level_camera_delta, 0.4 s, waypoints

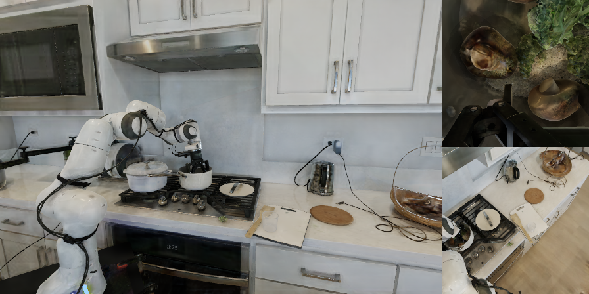R -128 406 1213, 15 97 -21, 82 0 57, 70. Camera 515, 0 18 98, 100 1 0

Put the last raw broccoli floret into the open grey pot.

R492441510500500500501
